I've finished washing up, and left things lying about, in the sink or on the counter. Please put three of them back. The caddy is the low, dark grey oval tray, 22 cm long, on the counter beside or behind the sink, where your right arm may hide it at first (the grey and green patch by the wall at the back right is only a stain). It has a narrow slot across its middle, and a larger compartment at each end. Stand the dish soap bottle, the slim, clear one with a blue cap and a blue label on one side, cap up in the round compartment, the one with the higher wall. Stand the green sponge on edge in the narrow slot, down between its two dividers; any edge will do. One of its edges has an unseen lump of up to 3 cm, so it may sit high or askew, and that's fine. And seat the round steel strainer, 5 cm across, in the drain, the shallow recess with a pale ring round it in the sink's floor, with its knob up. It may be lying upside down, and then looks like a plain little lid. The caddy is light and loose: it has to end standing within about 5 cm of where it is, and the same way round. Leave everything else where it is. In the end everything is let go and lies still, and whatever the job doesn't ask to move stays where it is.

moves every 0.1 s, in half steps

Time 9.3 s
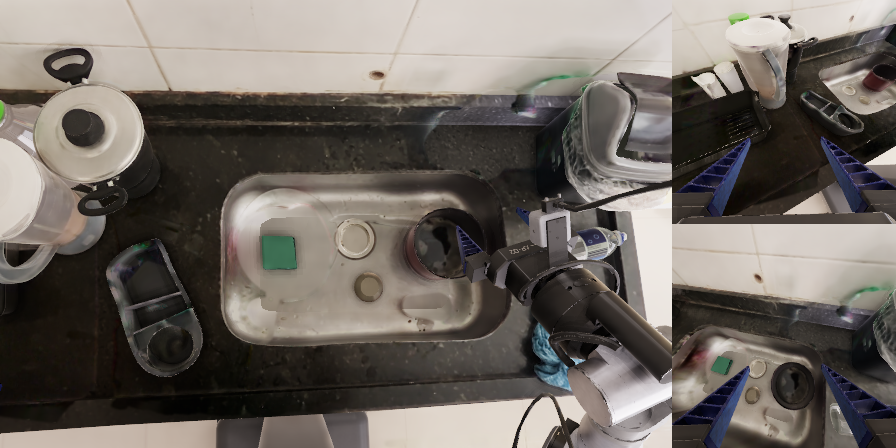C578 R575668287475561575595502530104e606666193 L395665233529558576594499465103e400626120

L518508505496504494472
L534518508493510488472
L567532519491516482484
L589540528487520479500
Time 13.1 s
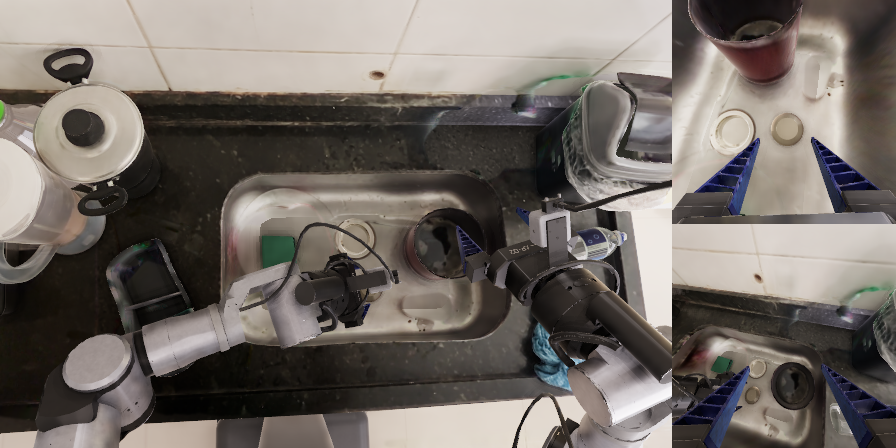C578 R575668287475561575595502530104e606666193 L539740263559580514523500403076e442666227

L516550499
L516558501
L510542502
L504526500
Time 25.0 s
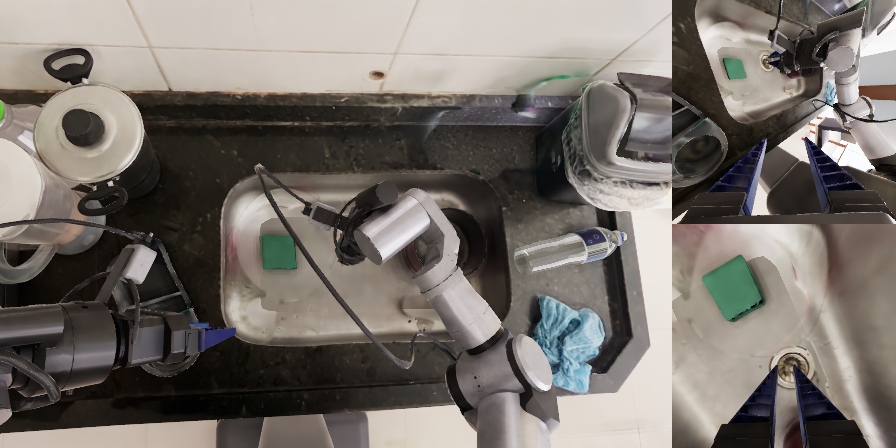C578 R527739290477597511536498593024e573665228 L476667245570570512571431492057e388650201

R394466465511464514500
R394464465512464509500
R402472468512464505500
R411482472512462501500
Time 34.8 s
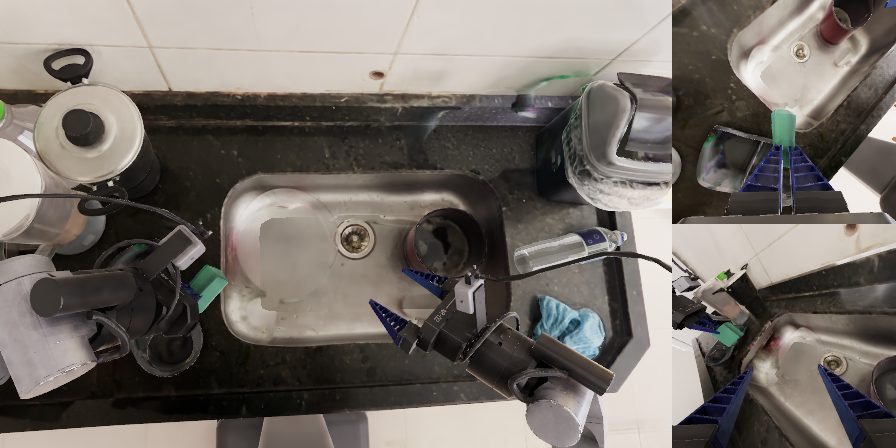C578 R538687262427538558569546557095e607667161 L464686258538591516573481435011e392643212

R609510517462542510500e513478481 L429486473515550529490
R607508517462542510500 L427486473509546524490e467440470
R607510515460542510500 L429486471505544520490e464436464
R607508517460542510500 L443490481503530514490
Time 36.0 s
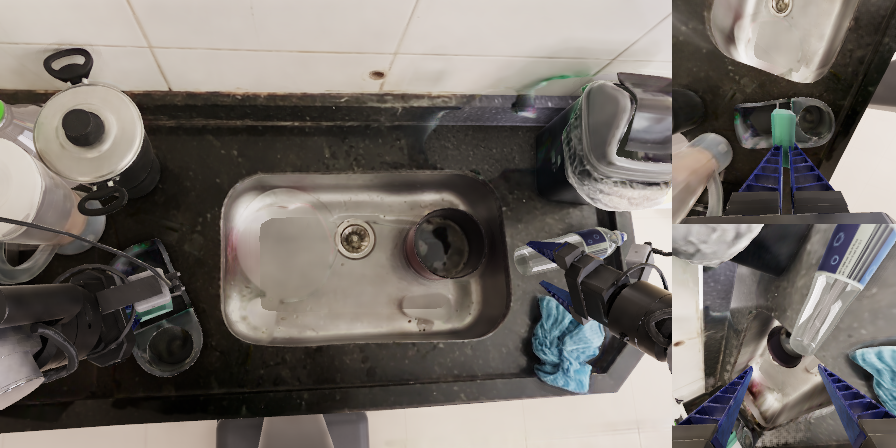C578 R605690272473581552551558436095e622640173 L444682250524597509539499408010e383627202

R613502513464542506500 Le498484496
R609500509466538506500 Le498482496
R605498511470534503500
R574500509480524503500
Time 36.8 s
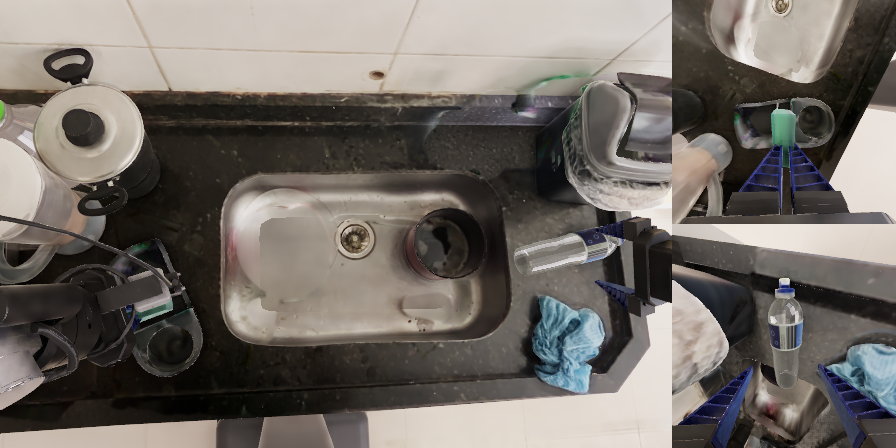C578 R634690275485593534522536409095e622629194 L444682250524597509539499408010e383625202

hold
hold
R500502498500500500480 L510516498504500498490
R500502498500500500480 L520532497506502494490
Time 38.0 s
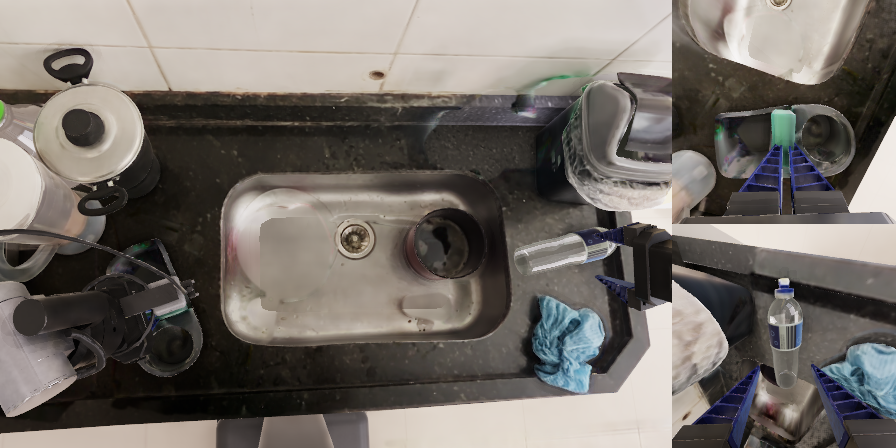C578 R634690275485593533522536409075e622629195 L447698250527596512538501407010e382632199

hold
R500520506 L500502498500500502535
R501540514 L500502500500500502535
R501560522500502502500 L498478498500500500526
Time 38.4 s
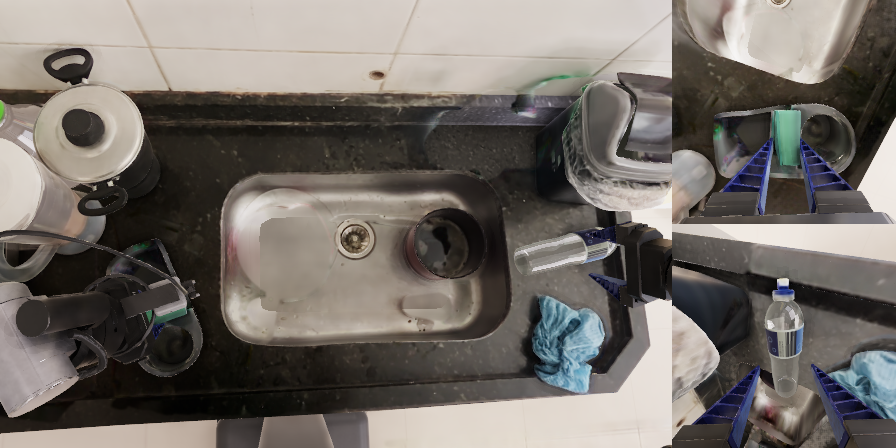C578 R634696276485593533522536409075e621632197 L447698250526596511538500407041e382630199

R503570528 L494456498500500500507
R501558522 L488432499512512493500
R501538516500504500500 L486422497523524487500
R502516508 L484444497523520485500
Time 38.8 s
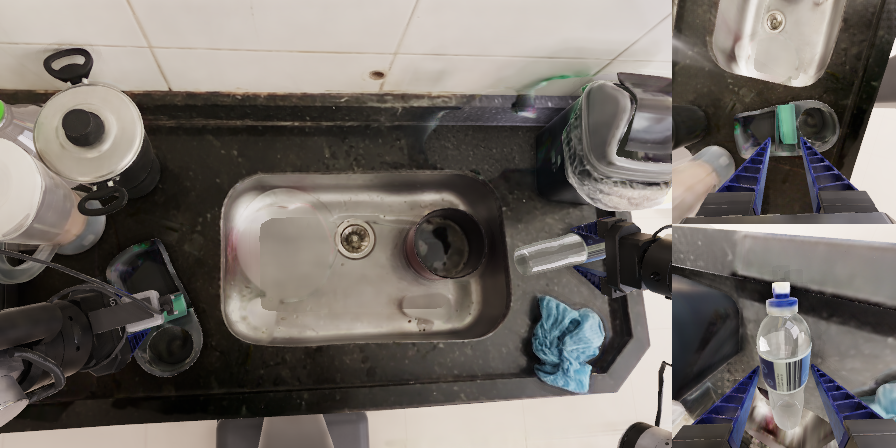C578 R635706280485593533521536409075e618637202 L445685249533593516529506405044e379620191

R500504502 L492470496517516485500
L479492489505504488500e498460448
L465506486498494490500e488538455
L431492473494488492500
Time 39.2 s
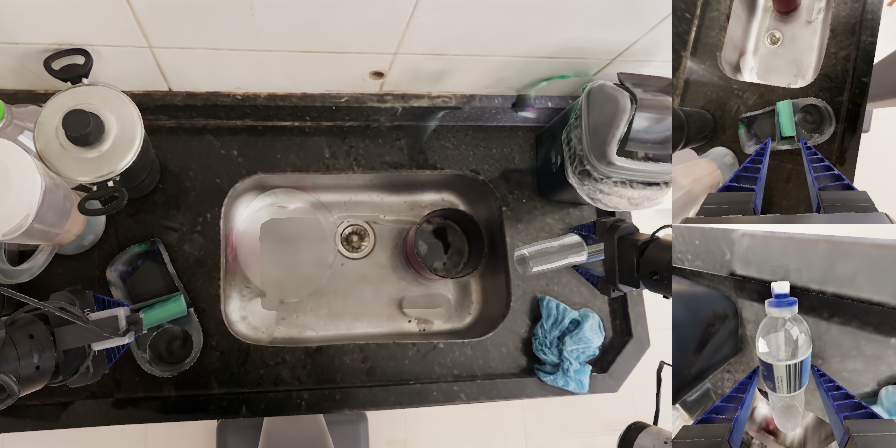C578 R635707281485593533520536409075e618637203 L441682247543588520524510404044e377614179

L404472462492484494500
L398454463492484494500
L400448465492484496500
L423456474494486498500
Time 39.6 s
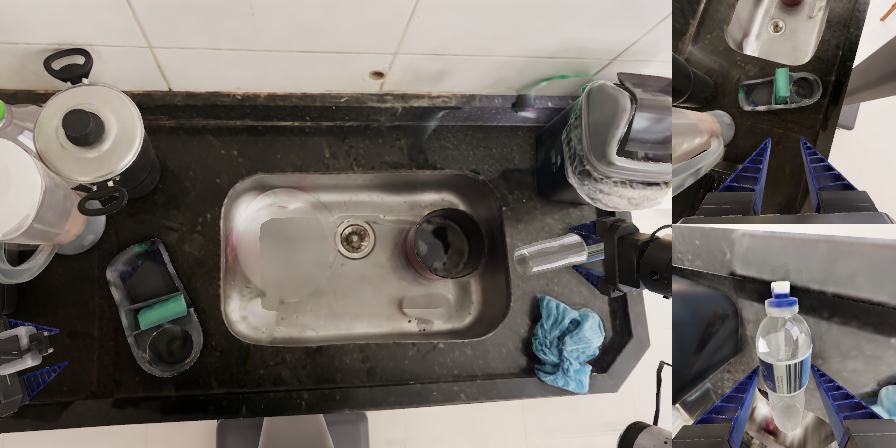C578 R635707281485593533520536409075e618637203 L420673238544588518535502406044e376628166

L445468481496490498500
L472484491
L490496498
hold
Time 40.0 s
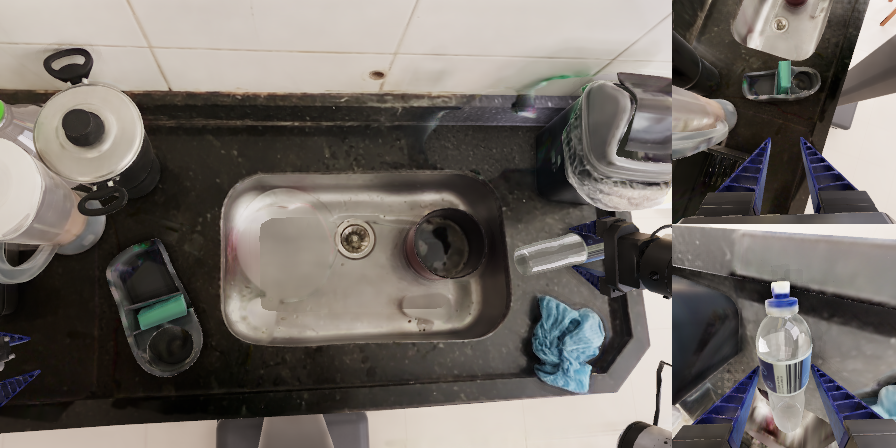C578 R635706281485593533520536409075e618637203 L414670236544588518538500407044e377629164

hold
R500500500500500500460
R500500500500500500460
R500500500500500500470
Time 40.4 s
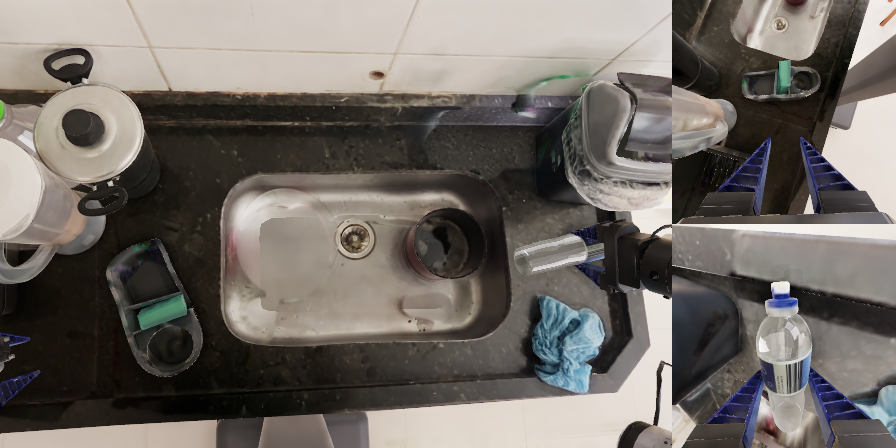C578 R635706281485593533520536409057e618637203 L414670236544588518538500407044e377629164

R500500500500500500474
R500478500500500500474
R500458500500500500474
R478440501514484495490
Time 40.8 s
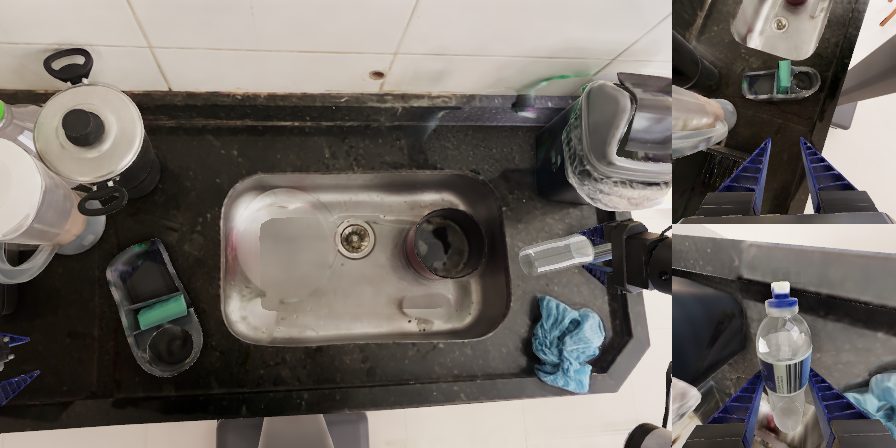C578 R634701280485593534522537410057e619635200 L414670236544588518538500407044e377629164

R456438498524470493490
R429452483526460489490
R409460480530456489490
R395468475530456491490
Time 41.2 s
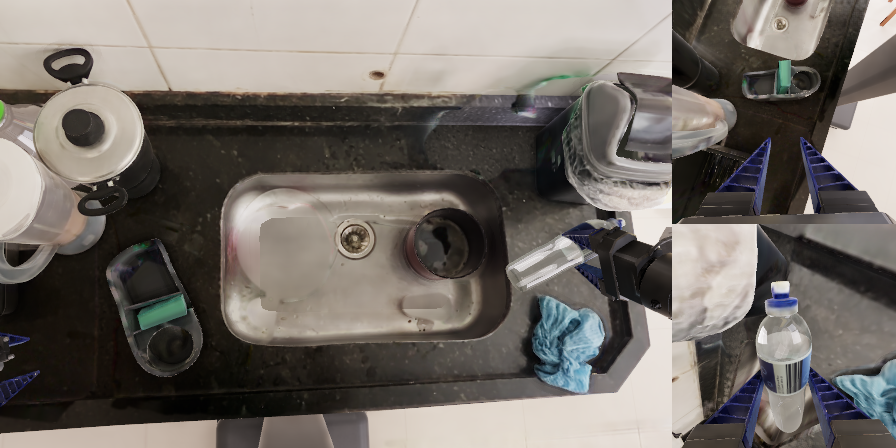C578 R619691278481585548548551429057e623633184 L414670236544588518538500407044e377629164

R393472475530456493490
R389476475532456493490
R389476477532458495490
R387478475530458497490
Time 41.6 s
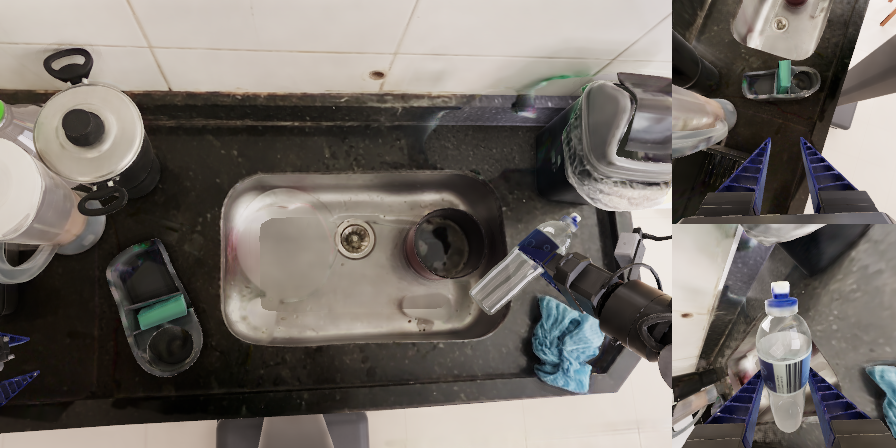C578 R597686273467575558569561461057e622641171 L414670236544588518538500407044e377629164

R389478475530458499490e478558465
R389480473532458499490e475560471
R389478475532458501490
R389480473532460501490
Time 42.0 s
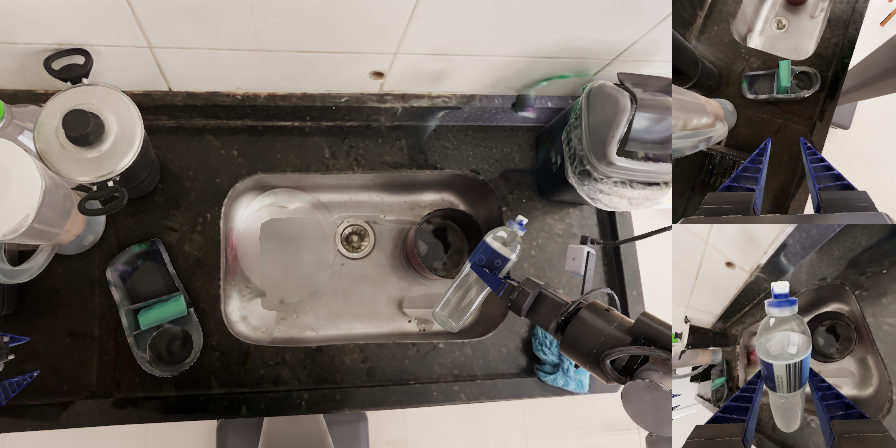C578 R574682268450561561576564498057e617651166 L414670236544588518538500407044e377629164

R387482473532460503490
R385484471530460503490
R387480473532460505490
R385480471534460504490
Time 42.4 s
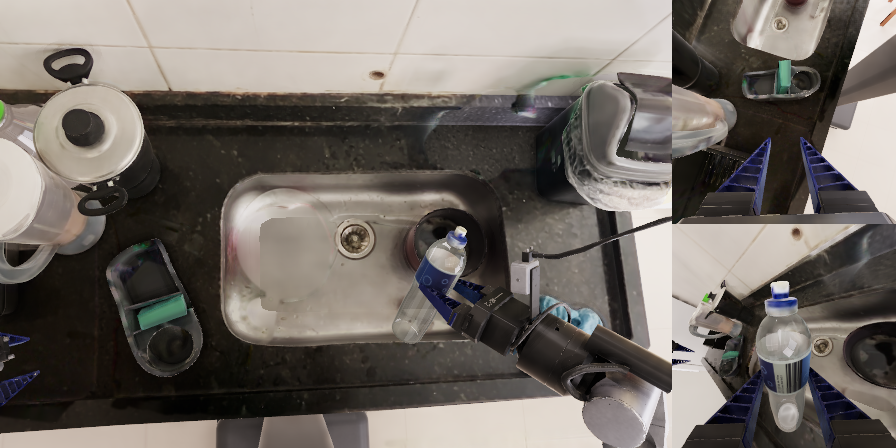C578 R551679263432546556571561536057e612661165 L414670236544588518538500407044e377629164

R387482471532462505490
R384480469532462505490
R384480469532462507490e459552524
R384480467534464506490e455554528
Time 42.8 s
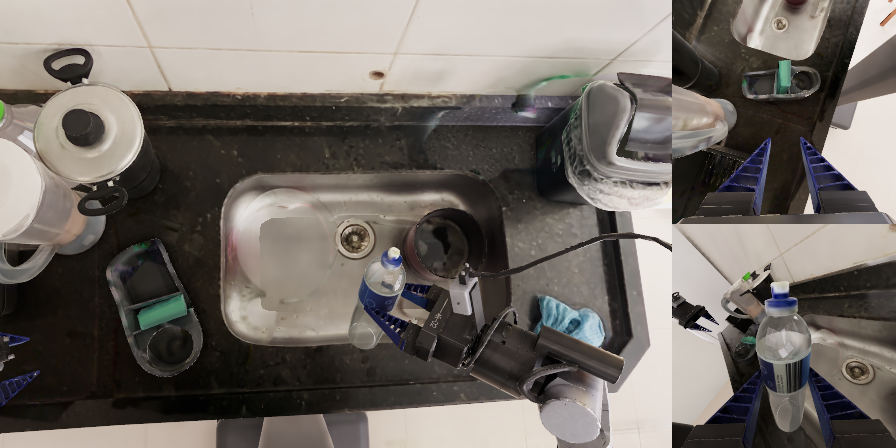C578 R528676257416532545555550567057e605670169 L414670236544588518538500407044e377629164

R384478467534464506490
R382478465532466507490
R382478467532468507490
R380478463532468507490
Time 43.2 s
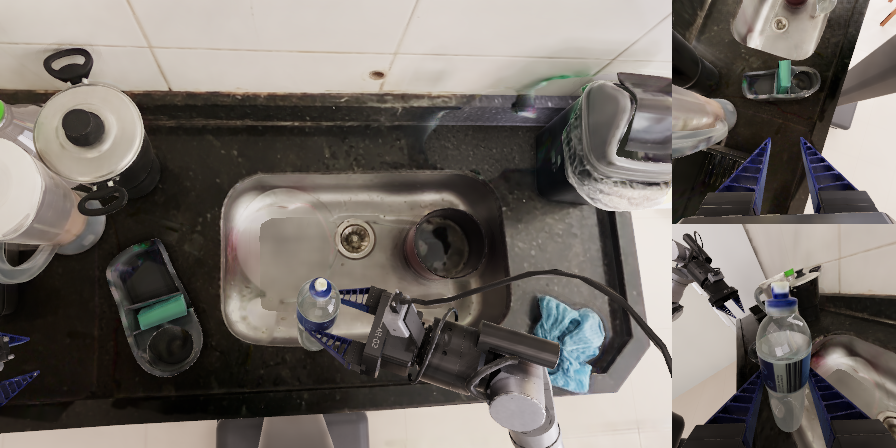C578 R504673250407520529535532588057e597678176 L414670236544588518538500407044e377629164

R380476463530470507490
R380474463528474507490
R378476464526476507490
R376474462524478507490
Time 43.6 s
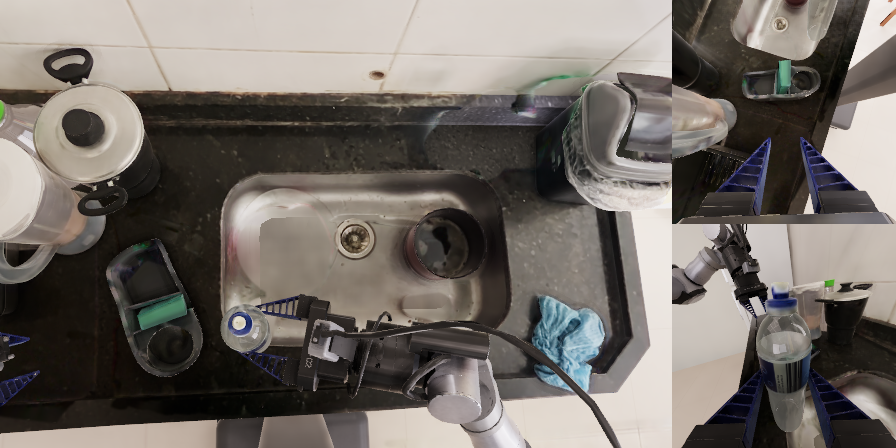C578 R482669244402513517519515597057e587684185 L414670236544588518538500407044e377629164

R376474464522482505490
R380472463518484503490
R384472463514486503490
R409476472508492504490
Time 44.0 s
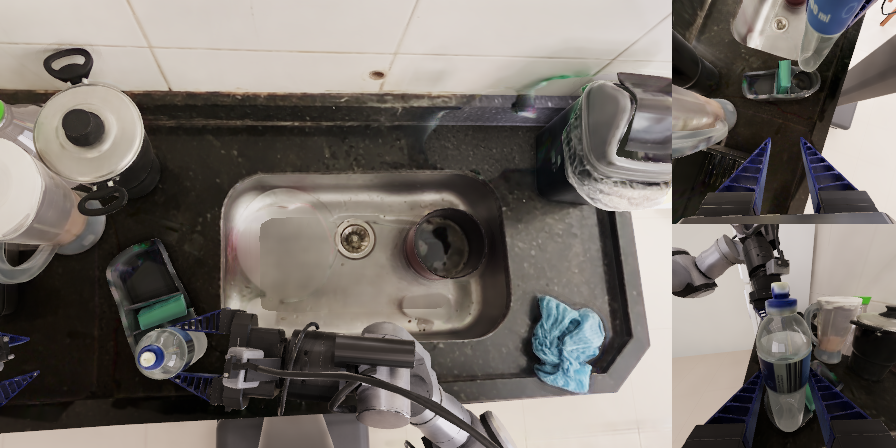C578 R455664237401510507507501600057e570687196 L414670236544588518538500407044e377629164

R433482479504494504490
R467488489e489494523
R490492494e509492518
hold
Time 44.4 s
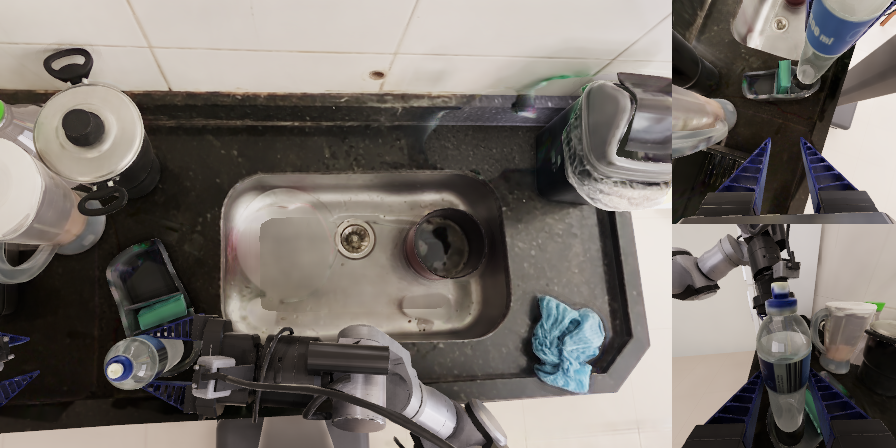C578 R449663236401509505505500600057e566687200 L414670236544588518538500407044e377629164

R500496498
R500496500
R500496500
R500496500
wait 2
R500524500
R500550502500502502490
R502578502496502502490
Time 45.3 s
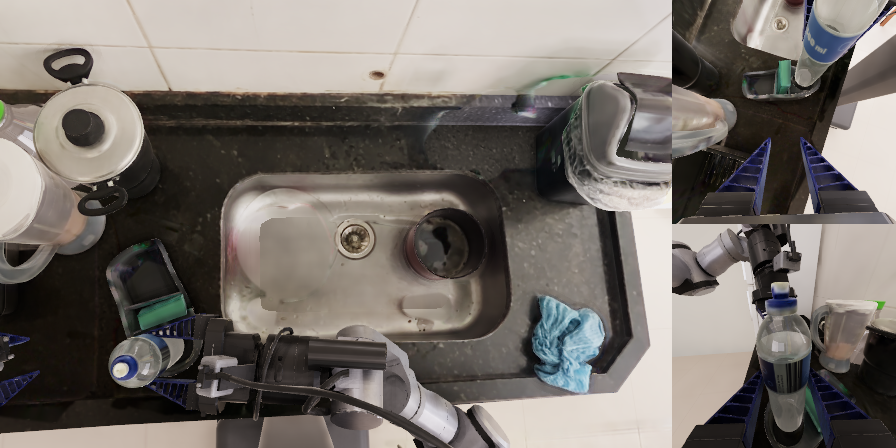C578 R449668236400506506506498600057e568687197 L414670236544588518538500407044e377629164

R502584502e533498480
R502566504e530494495
R502544500498500498490
R500518498
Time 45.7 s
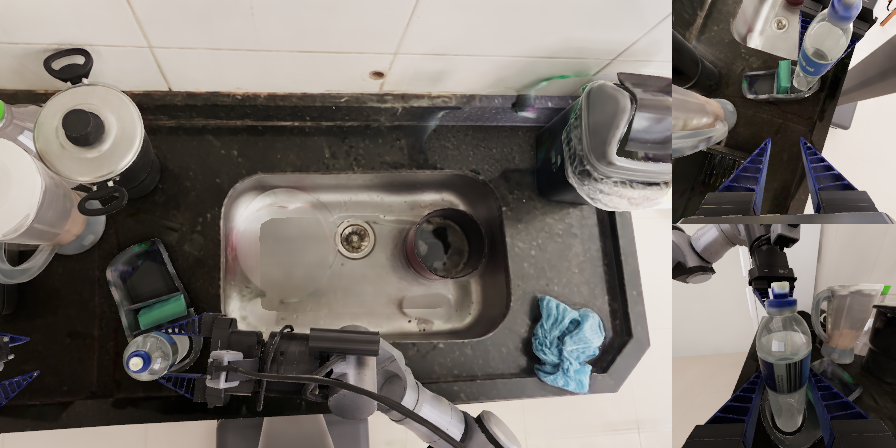C578 R449678236400505506506499600057e572687195 L414670236544588518538500407044e377629164

R500512500
hold
hold
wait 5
R500500500498500500532
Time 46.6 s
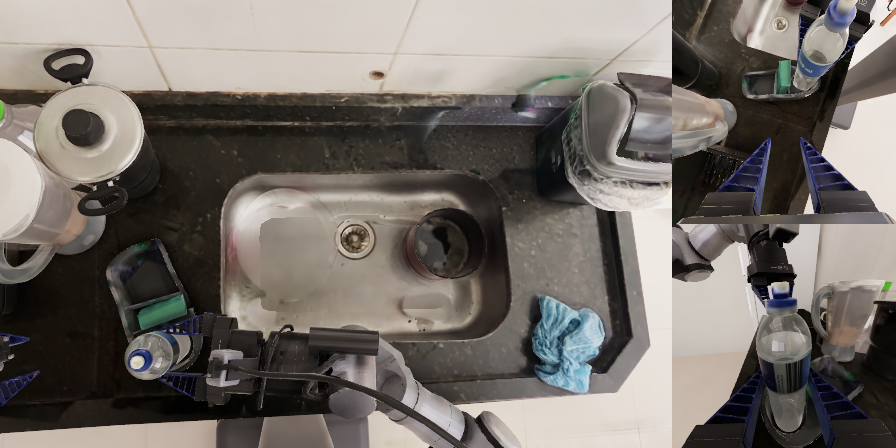C578 R449680236400506506506500600057e572687194 L414670236544588518538500407044e377629164

R500500500498500500532
R500500500500500500525
R502502500500500500506
hold
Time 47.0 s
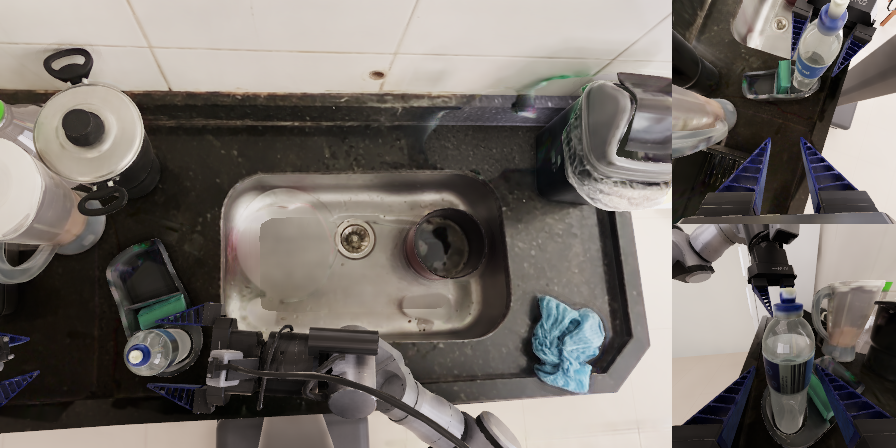C578 R449679236400505506506500600088e573687194 L414670236544588518538500407044e377629164

hold
hold
R526500499
R550498498
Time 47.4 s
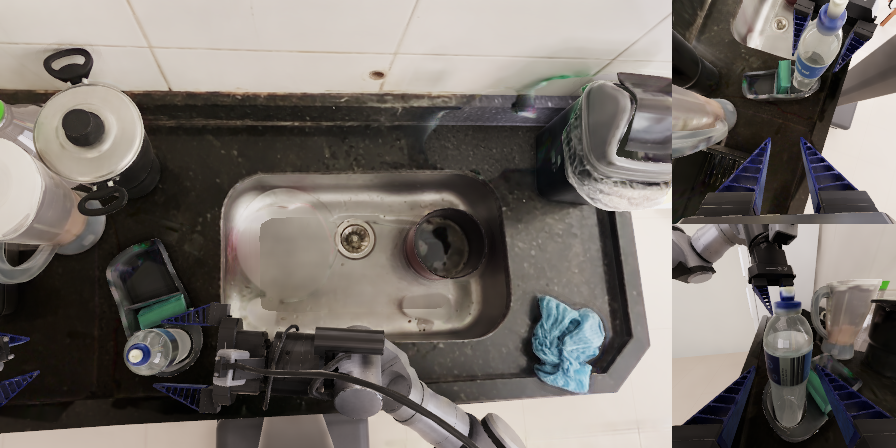C578 R452680236400506506506501600088e576686193 L414670236544588518538500407044e377629164

R584490494498502498500
R608484493496502496500
R606458493
R596434494504500500500
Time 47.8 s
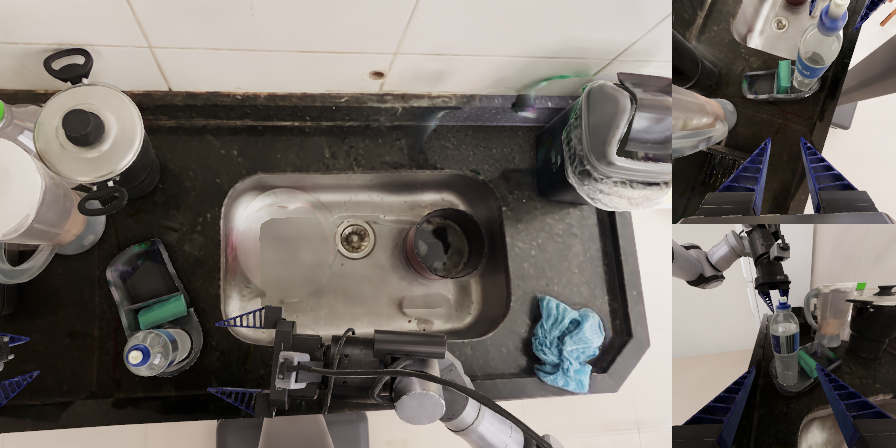C578 R473674235400507506507503600088e592680188 L414670236544588518538500407044e377629164

R572444495506500504500
R550466498506500504500
R524486497
R508496500
